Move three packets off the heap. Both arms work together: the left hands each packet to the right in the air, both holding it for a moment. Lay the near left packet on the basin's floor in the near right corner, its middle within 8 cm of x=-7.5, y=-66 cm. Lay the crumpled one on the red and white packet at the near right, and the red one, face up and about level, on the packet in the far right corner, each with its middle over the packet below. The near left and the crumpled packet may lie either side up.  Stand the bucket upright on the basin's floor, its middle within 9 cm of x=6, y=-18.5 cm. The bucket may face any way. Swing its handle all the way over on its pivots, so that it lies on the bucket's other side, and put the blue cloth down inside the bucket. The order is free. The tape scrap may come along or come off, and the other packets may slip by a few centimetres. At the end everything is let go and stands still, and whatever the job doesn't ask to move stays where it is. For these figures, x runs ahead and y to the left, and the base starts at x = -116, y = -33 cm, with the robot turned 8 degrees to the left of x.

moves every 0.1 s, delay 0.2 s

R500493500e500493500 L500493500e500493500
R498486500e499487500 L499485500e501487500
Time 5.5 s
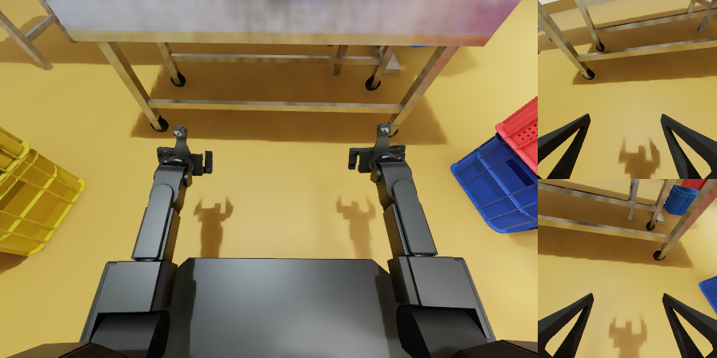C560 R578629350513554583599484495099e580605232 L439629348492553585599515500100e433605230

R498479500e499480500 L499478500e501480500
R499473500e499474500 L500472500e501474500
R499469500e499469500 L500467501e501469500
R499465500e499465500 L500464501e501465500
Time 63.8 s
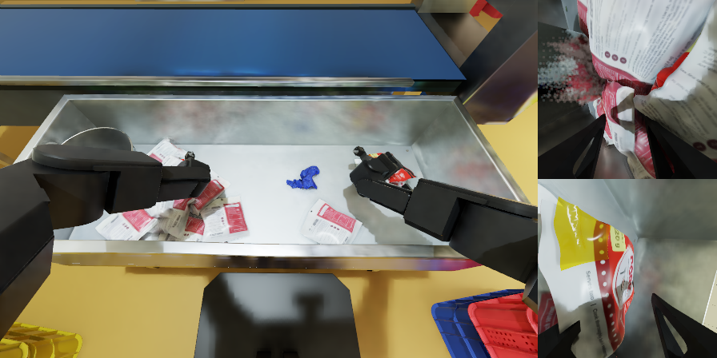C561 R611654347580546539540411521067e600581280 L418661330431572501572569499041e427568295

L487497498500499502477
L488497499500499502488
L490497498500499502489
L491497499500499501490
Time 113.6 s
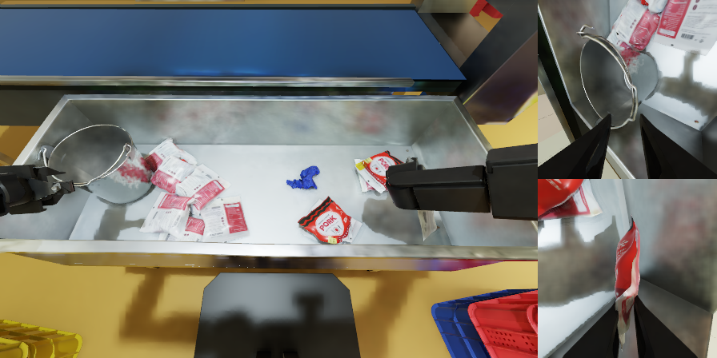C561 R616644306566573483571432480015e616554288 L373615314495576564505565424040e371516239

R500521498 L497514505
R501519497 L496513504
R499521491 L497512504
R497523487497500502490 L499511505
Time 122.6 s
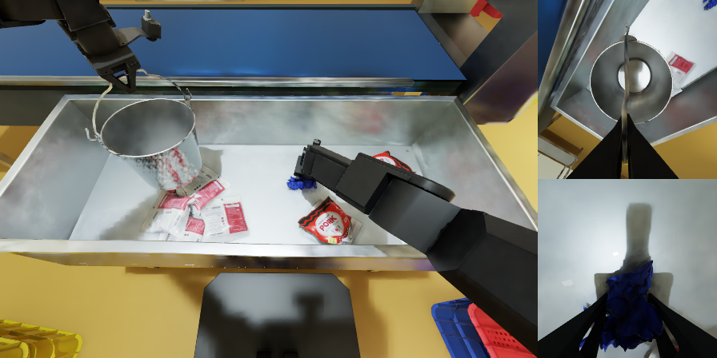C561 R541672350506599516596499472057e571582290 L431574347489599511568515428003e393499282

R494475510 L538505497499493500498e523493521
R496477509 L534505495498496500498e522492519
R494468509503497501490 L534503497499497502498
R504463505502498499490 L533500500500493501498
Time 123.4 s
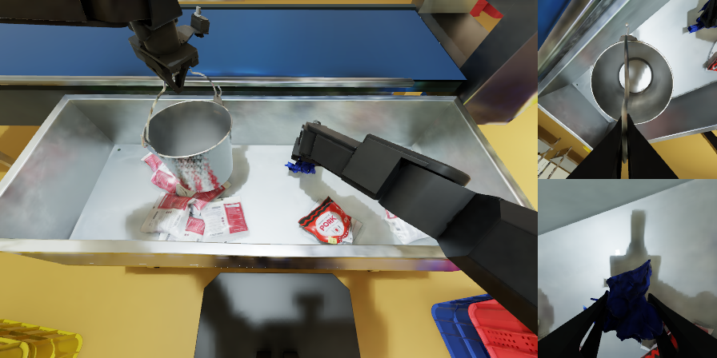C561 R538652355506599515596498472056e576576294 L458574348487599508584515447003e410497296

R515471500503492499490 L531505498499496502498
R521469496501487499490 L533500501501491501498
R524474497502488498490 L530501501500494500498
R524474496502488498490 L535504501499495500498
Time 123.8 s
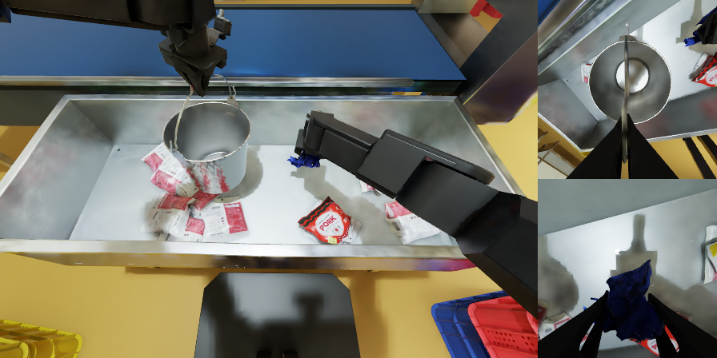C561 R539643353503599514598500479056e583574294 L469576346486599506588515456003e419496302

R522474491500484499490 L533506501499490500498e535500515
R523476493501487499490 L529506501499493500498e532499512
R526475494502488498490 L529504502500494501498
R524474489500484499490 L529503505501490501498
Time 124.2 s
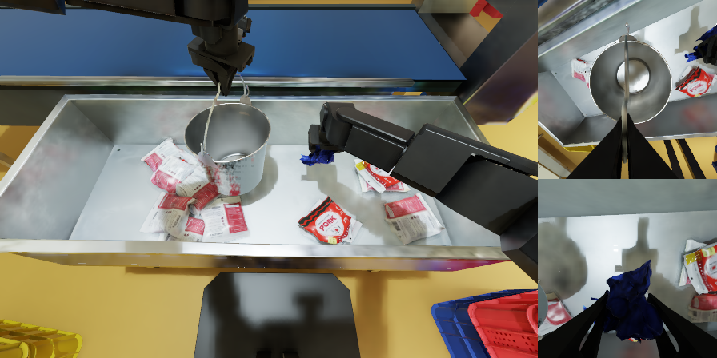C561 R549633351501599514600500497056e598567292 L484577345487599503593514465003e432496307

R522478490500487499490 L526504504500493500498
R525476492501488499490 L527510500499496499498
R524475488499484499490 L523514500499494499498
R524478489500488498490e528470494 L517514501499495500498
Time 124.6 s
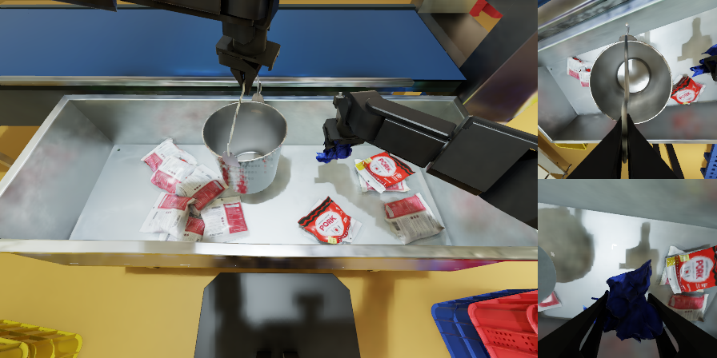C561 R555626349498599513599500514056e608561290 L493576347485599504596515474003e442497311

R526477491501489498490e528467494 L515518500
R525475488500484498490 L512521501499498500498
R524479489500488498490 L508521500
R527479489500490498490 L507523499
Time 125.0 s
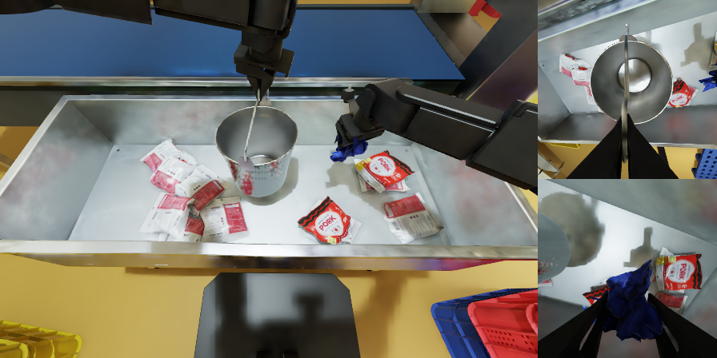C561 R563616345495599511593501536056e619551287 L500582347486599503597515480003e449501313

R524478486498485499490 L506523500
R523479488499489498490e520470489 L505522499
R524481492500492498490e517470491 L504518498
R519484489500489498490 L503514499
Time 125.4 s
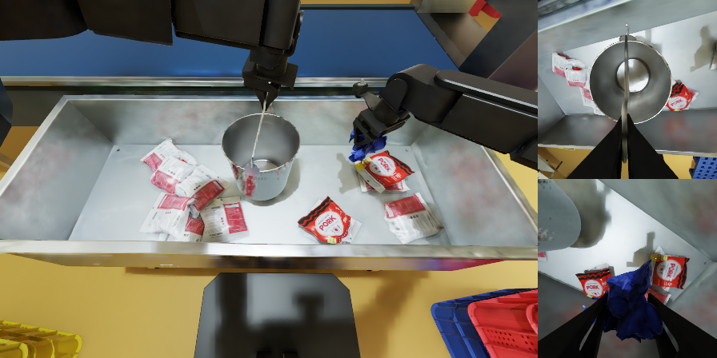C561 R570609342494599508587501549056e626544283 L502588347486599502597514480003e451506314

R519486490500492498490 L502513500
R518489491499494498490 L502513500
R513490492499494499490 L502512499
R509495493500497499490e506482497 L502512499
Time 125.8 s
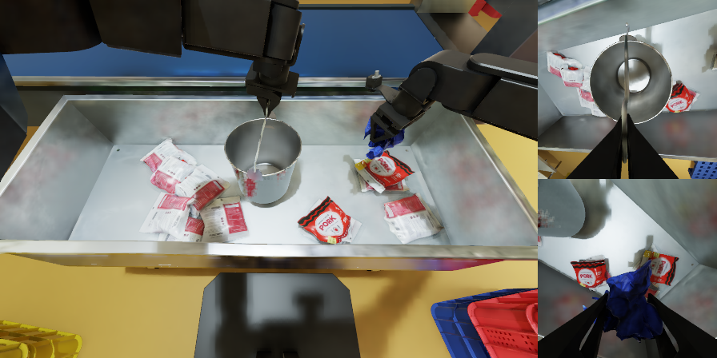C561 R576603340494600507580500560056e631535281 L503592347486599501597514481003e452509315

R507498494e503483499 L501513499
R506499494 L500514499
R504500494 L500511499
R505501494 L500511498
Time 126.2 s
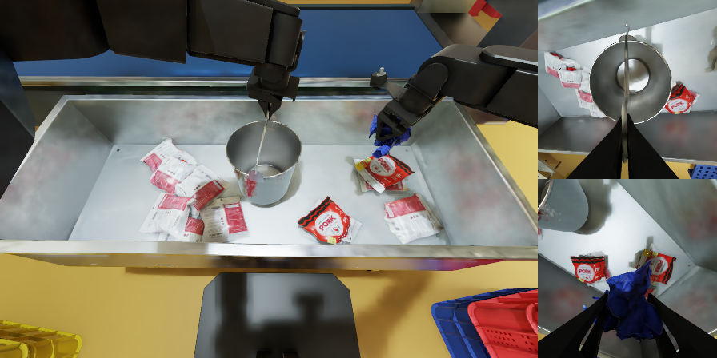C561 R577601340494600508578500563056e632531280 L503594347486599501597514481003e453511315

R505501494 L500512499
R504501496e501489501 L500513499
R501500498e500490502 L500511498
R502498500 L500508498
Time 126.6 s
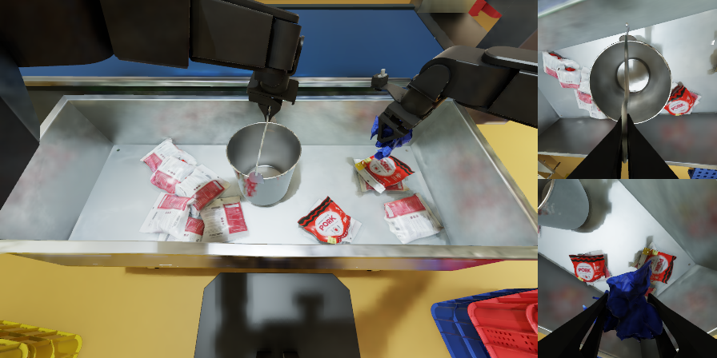C561 R578602338494600507578500563056e632531280 L503596347486599501597514481003e453513315

L500508498
R500498501 L500508498
L499508497
L498505498
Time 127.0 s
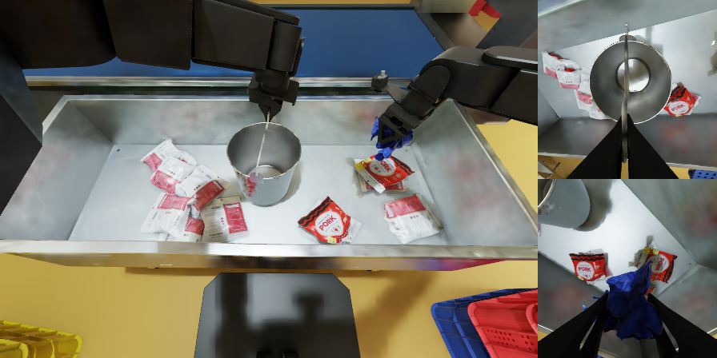C561 R578601338495600506578500563056e632529280 L504596347486599502597514481003e454513315

L498504498
L499504498
L499504498
L499503498500500500514
L499504498500500500512
L499503497499500500510
hold
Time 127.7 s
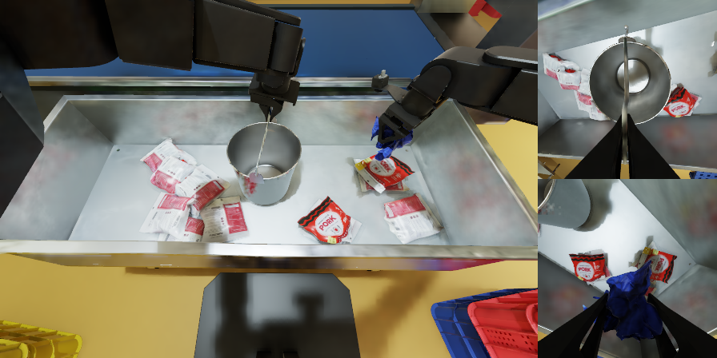C561 R578601338495600507578500563056e632529280 L504597347486599502597514481009e454513315

L499498500
L500498501
L493497500499500492500
L485497499497500485500
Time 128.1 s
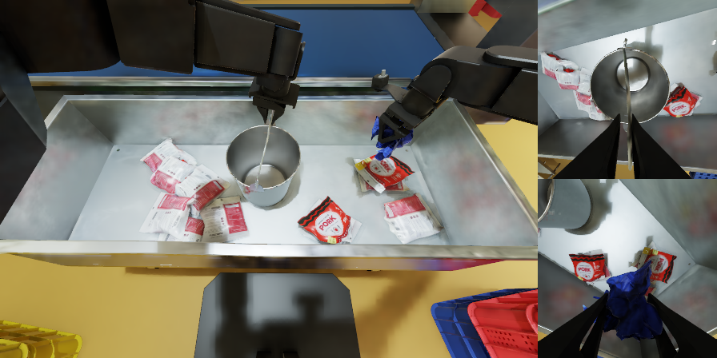C561 R578601338495600507578500563056e632528280 L504598347486599502597514481014e452515315

L475498497495498481500
L475502496495498481500
L483503494495500480500
Re498491503 L484503495496500480500
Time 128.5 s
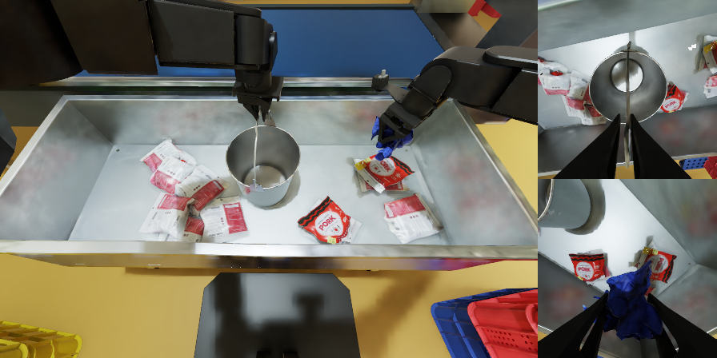C561 R578601338495600507578500563056e632528280 L498597348505600499598495481014e438517312

Re498490504 L480507498496499481500
L478510500495499481500
L478515502495498481500e466535478
L475518506496497482500e471538477
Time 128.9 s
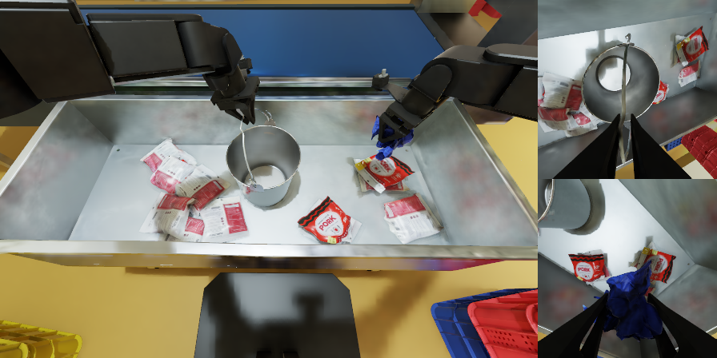C561 R579601338495600507578499563056e632526281 L492599347533594493592466479014e420526306

R484500501500500501490 L478520505496496485500
R470499503501500502490 L480518507496496489500
R457499503502498503490 L485514506497498489500
R462498502501496503490 L489509505498498493500
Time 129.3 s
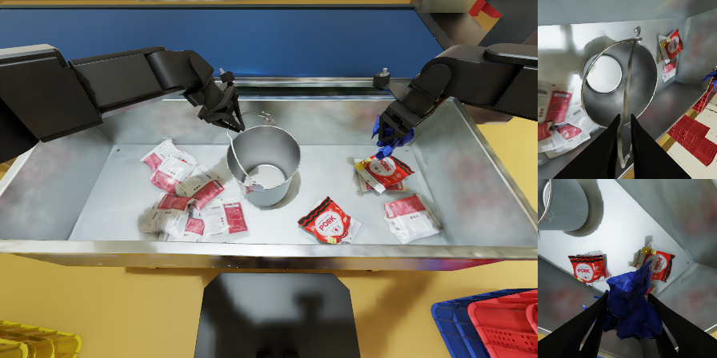C561 R578601339495600508580499560056e631526281 L485606347554583488581445482014e410537299

R464499500501496503490 L487512504498497496500e495519490
R464499503502499502490 L489510504499498495500e496521490
R452498503502498503490 L489514504498497493500
R461498501501496503490 L492510502498498496500
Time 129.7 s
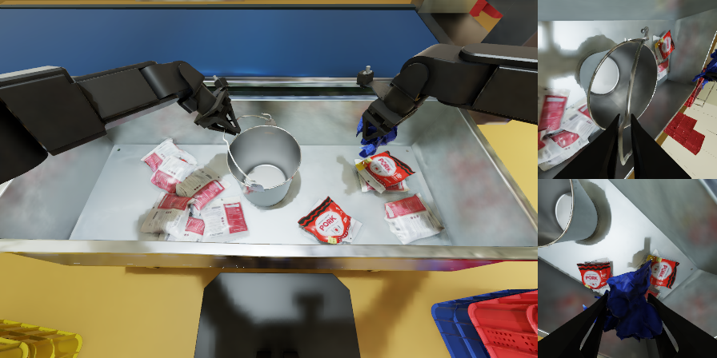C561 R568600340494599510580499560056e627528286 L482609349562577487575436483014e409543296

R465498502502497503490 L492509503499498497500
R464498504502499502490 L493508503500500497500
R452498504503497503490e472503522 L490513503499499497500
R463498502502497503490 L493510502499498498500e501513495
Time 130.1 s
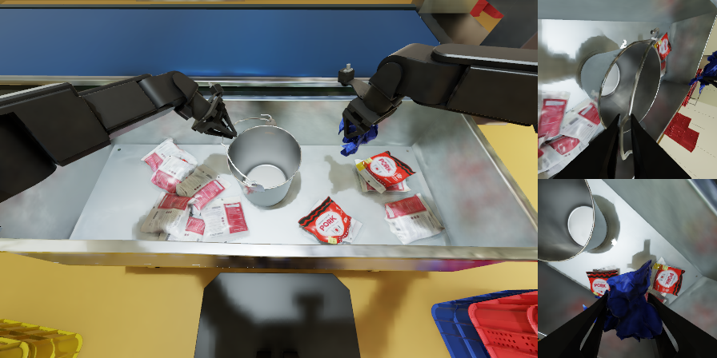C561 R555600342491599513580499560056e620530292 L478614349567573486571432484014e408549294

R468498501501497502490 L496508502e502513495
R465497504502499501490 L498508501
R453496505503498502490 L497510502
R465497502502497502490 L498507502
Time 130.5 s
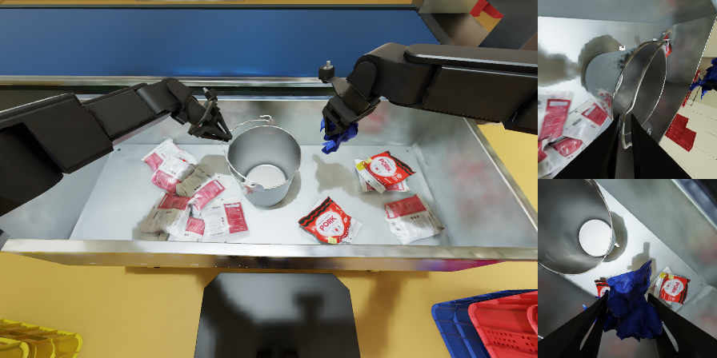C561 R543599343488598516580500560056e613531297 L475618350568572487570430486014e408552292

R471498504502498502490 L496500502499500500506
R467498507503500501490 L494493502499500499506
R457498507503499502490 L492489504
R465498503502498502490 L494492503
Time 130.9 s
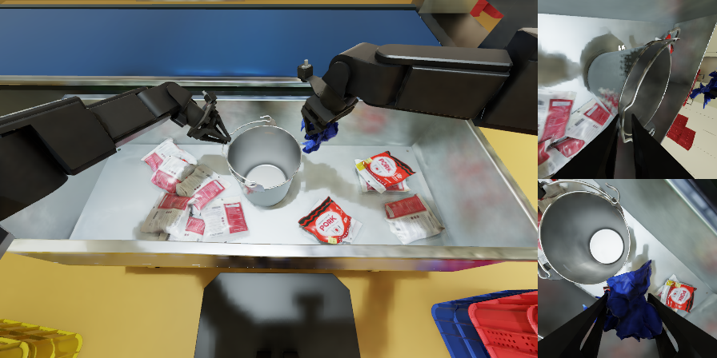C561 R533599343486598517579500562056e606533302 L474619350568572485570430486018e409553292

R471498505 L489491504
R467498508502501502490 L486487504
R454497507503499503490 L483484507
R466497503502498502490 L488486507
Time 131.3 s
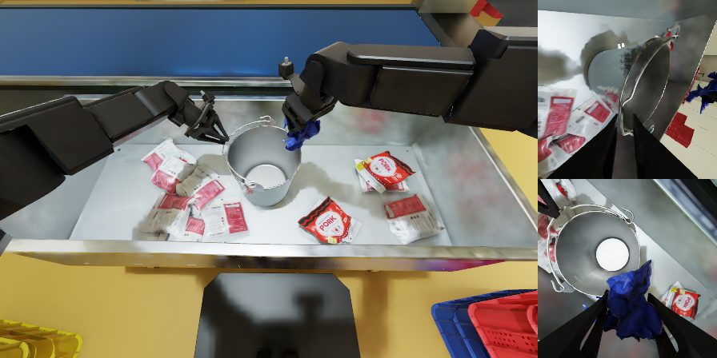C561 R521598345485597520579500562056e598534306 L472618349568571484570430487020e408553292

R474501503502499501490 L480485508
R475504506502501501490 L470484508
R469506504502500502490 L462483512502497501500
R475510501e479514503 L461481514502497501500
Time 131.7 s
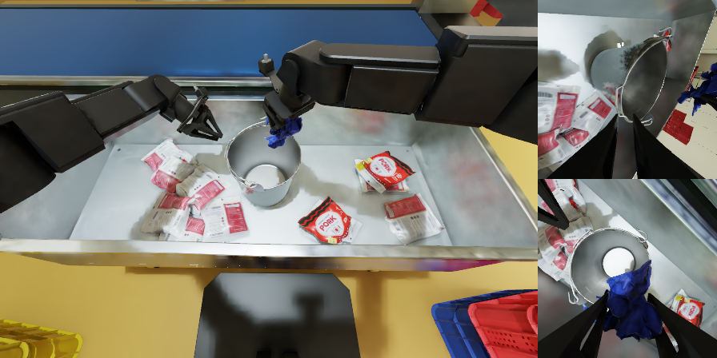C561 R511598347483596522578500562056e589536309 L467615349569571483569429486020e406550291

R486514501 L462481512
R492516502 L464483513
R491510502 L472487511501497500500
R491508501 L477489508
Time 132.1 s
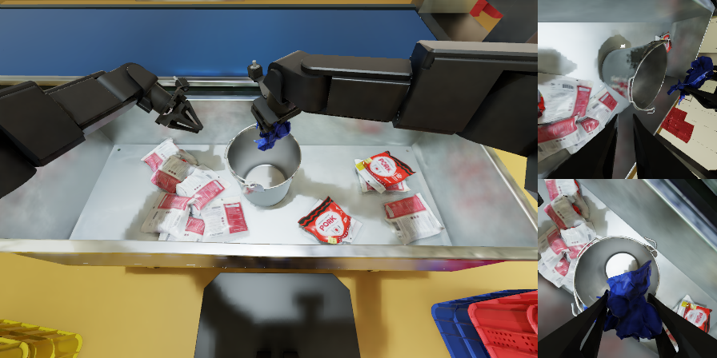C561 R505603347481595523579500562056e584540310 L452609353568571483570430485020e402547289

R492510500 L480489507
R493511499 L479488508
R494509499 L480488508
R493507500 L483490506
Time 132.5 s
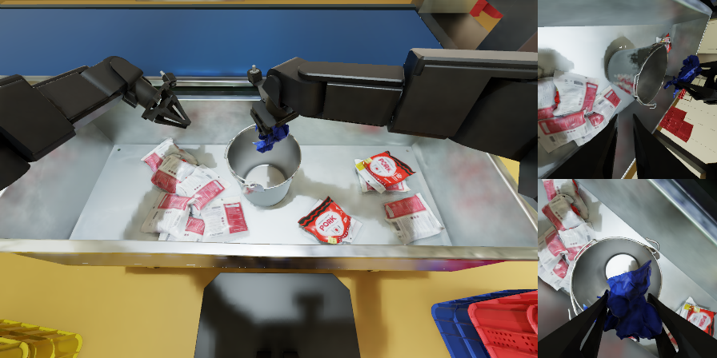C561 R504605348481595524579501561056e583542310 L447607354568571483570430486020e402545289

R493506499 L487491505
R493506499 L489491505
R494506498 L489491505
R494507499 L488491506
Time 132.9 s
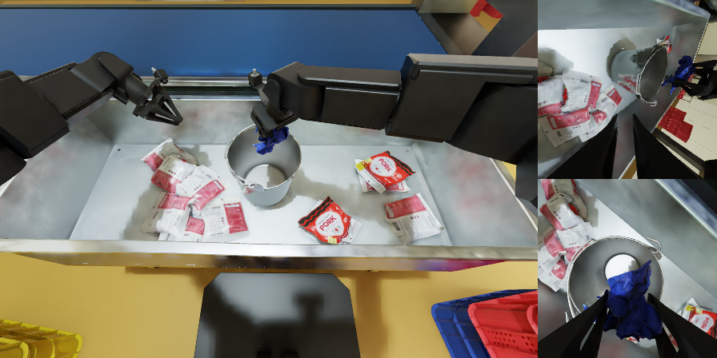C561 R504607348480595524579501561056e583543309 L442605355568572484570430486020e401544289

R494507499 L488491505
R494506499 L491492505
R494504499 L495493504
R493502498 L497493504
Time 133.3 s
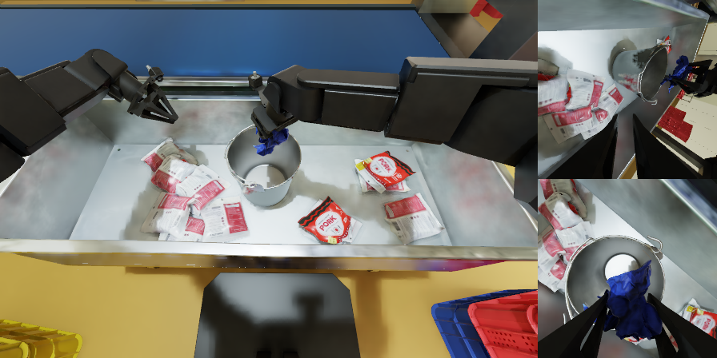C561 R504608348480595524579501561056e582544309 L439604356568572484570430487020e401543290

R493502498 L497494503
R494501498 L497494503
R498501500 L497495502
L497497501
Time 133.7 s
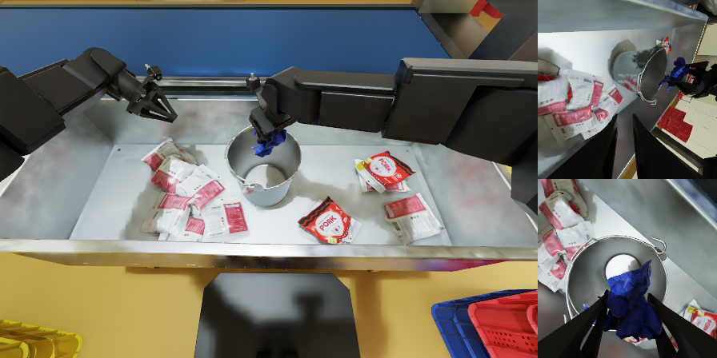C561 R503609348480595524578501562055e581544309 L439604356568571485570430486020e401543290

L498498501
hold
hold
hold
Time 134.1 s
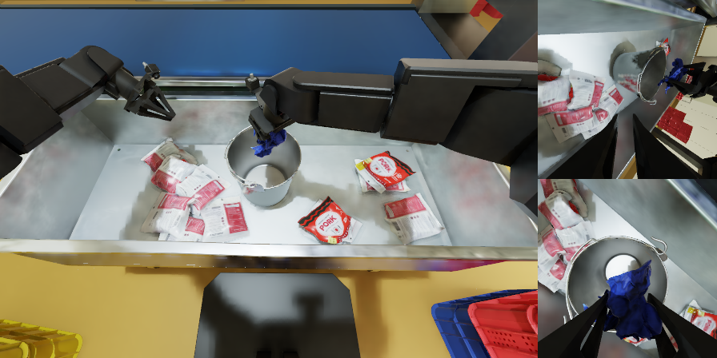C561 R503609348481595524578500562055e580545309 L438603357568572486570430487020e401543290

hold
R496513496
R492527492
R494524490
R495525491498500498490
R495525496
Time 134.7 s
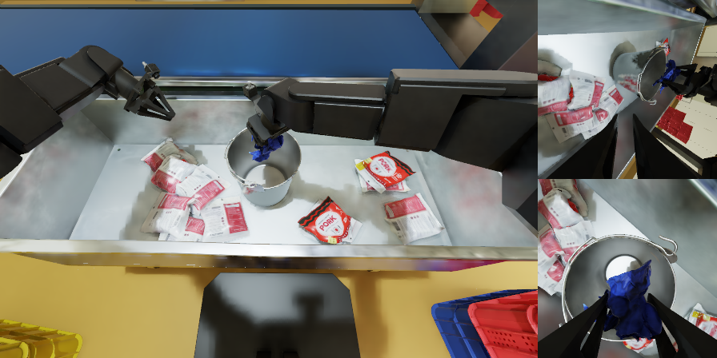C561 R500615346480595524578500563055e579548309 L438603357568572486570430487020e401543290

R495519497
R498526494
R500529500
R502536501
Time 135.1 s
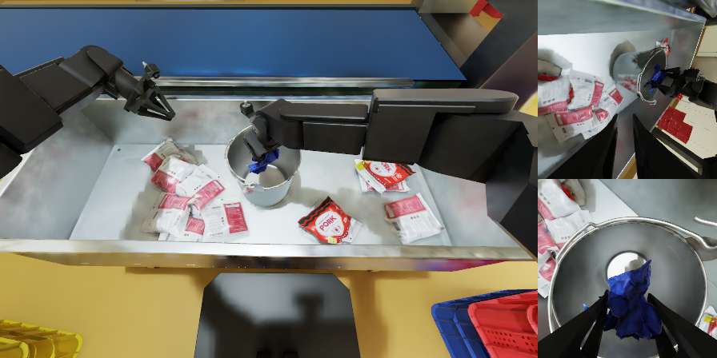C561 R498625343481595523578500563055e575554307 L438603357568571486570430487020e401543290

R503541498e491525489
R503524501e495517492
R503524501
R499524506
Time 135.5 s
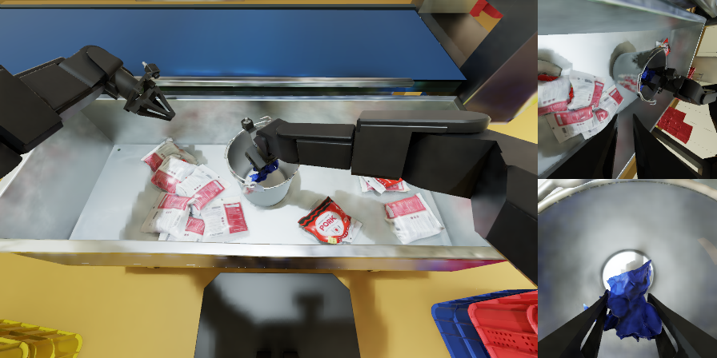C561 R498639342482596523577499564055e572561305 L438603357568572486570430487020e401543290

R501517506
R503521501
R502520504
R503520504
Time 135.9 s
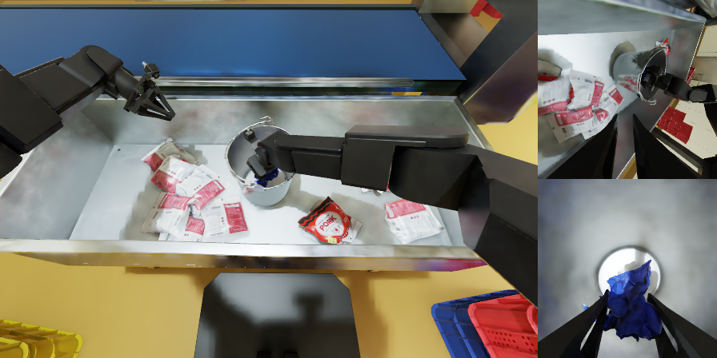C561 R498648342481595523577500563055e568566302 L438603357568572486570430487020e401543290

R503519501
R502514502
R502512502
R501508501
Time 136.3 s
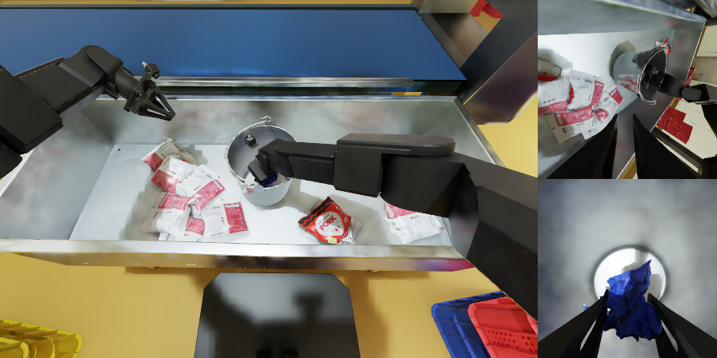C561 R498655343481595524578500563055e565569301 L438603357568572486570430487020e401543290

R501507501
R501506501
R501507501
R501507500
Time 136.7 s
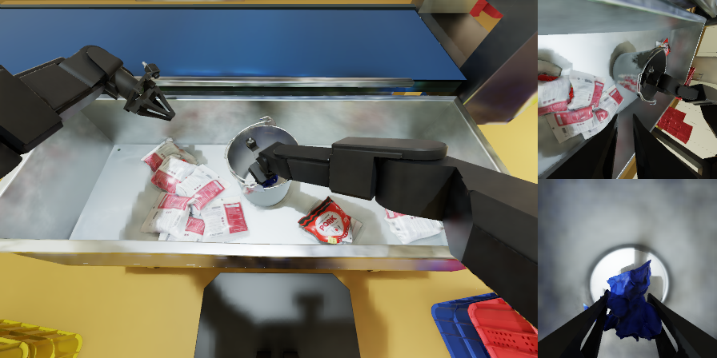C561 R498658343482595524578500562055e563570300 L438603357568572486570430487020e401543290

R501507500
R501504500
R501502500
hold
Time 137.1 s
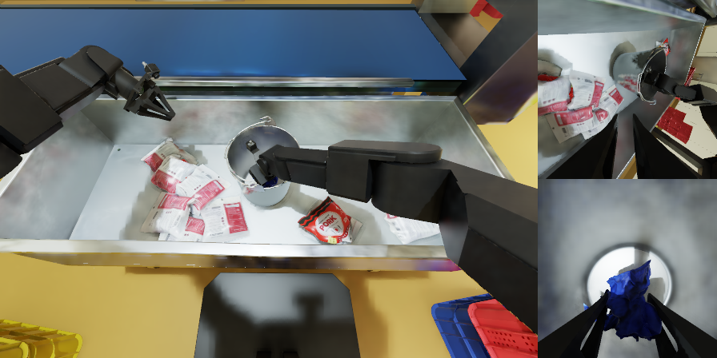C561 R498661343482595524578500562055e562571299 L438603357568572486570430487020e401543290

R500499501500500500518
R500499501500499500518
R500499501500500500516
Re501503498
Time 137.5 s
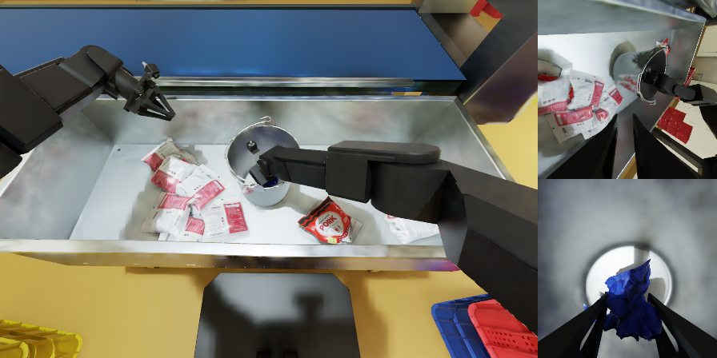C561 R499662343482595523578500562062e562572299 L438603357568572486570430487020e401543290

hold
hold
hold
R500498501
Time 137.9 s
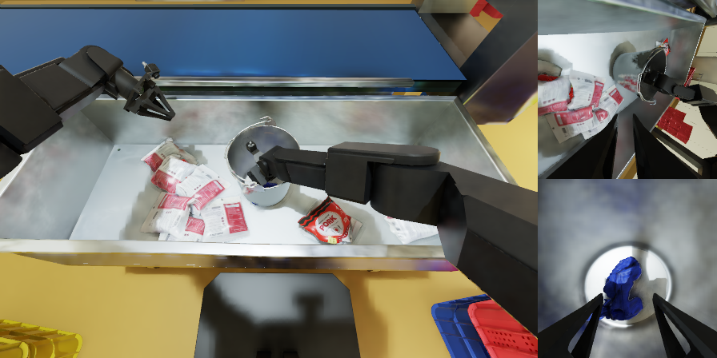C561 R499662343482595524578498563071e562572299 L438603357568571486570430487020e401543290

R500498501
hold
hold
hold
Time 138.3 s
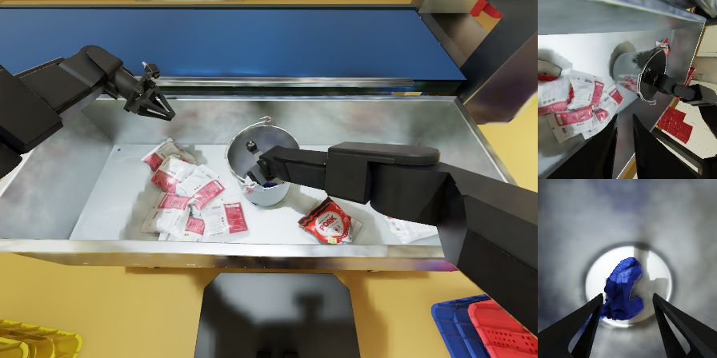C561 R499662343482595524578499562071e562572299 L438603357568571486570430487020e401543290

hold
R500482499
R500463499
R495448501501497502500
R502443509503498502500
R504446508
